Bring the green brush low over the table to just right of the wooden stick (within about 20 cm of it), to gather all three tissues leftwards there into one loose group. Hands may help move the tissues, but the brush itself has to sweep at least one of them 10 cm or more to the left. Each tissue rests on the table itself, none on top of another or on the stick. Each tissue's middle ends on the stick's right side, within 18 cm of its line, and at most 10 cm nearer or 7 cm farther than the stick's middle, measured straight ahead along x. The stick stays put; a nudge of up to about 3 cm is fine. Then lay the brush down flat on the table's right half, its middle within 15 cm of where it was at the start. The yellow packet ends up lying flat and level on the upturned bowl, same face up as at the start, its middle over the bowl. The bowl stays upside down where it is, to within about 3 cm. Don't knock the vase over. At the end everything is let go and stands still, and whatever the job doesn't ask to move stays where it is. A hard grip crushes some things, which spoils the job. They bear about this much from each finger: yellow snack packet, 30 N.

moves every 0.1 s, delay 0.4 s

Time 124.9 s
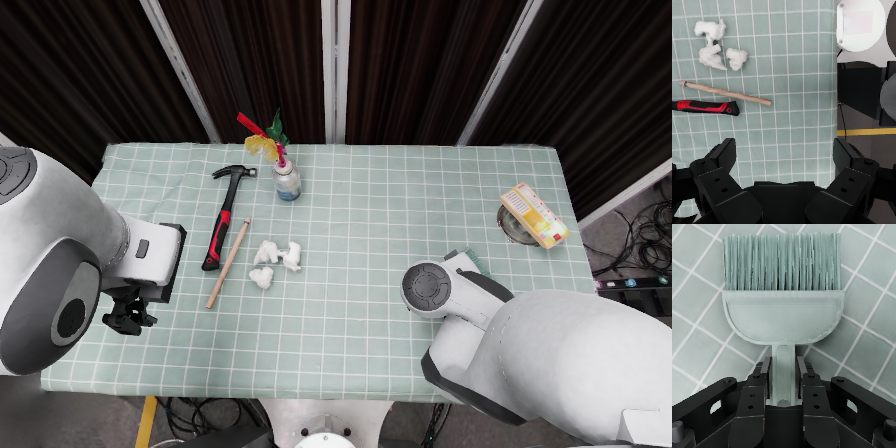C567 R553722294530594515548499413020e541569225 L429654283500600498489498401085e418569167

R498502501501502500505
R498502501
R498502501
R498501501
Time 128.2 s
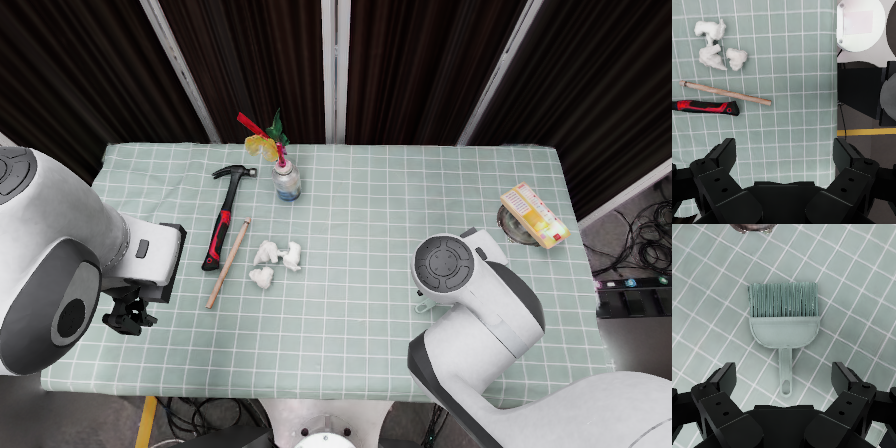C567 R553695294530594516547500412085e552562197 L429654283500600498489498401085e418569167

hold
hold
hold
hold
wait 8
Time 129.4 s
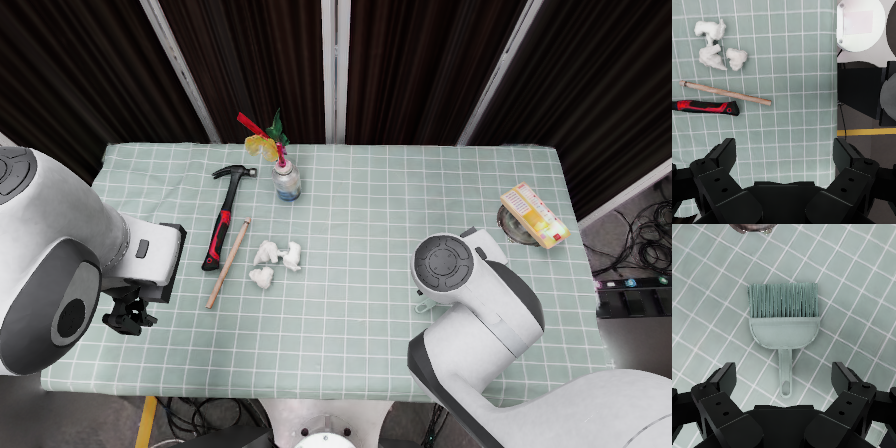C567 R553695294530594516547500412085e552562198 L429654283500600498489498401085e418569167

done
